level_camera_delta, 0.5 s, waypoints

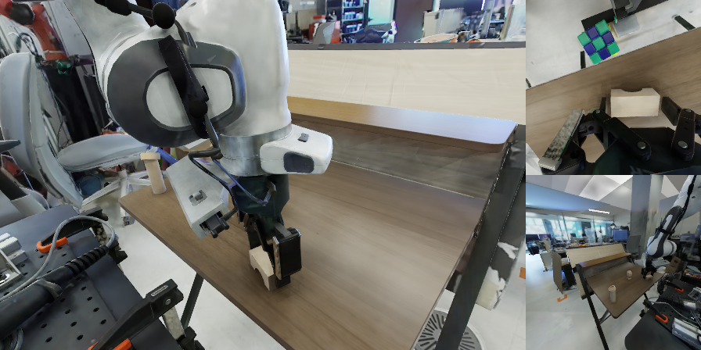R -21 312 320, 0 100 1, -45 -1 89, 80. Camera 326, -4 45 89, 100 9 0

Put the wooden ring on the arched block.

R468406532492500502492
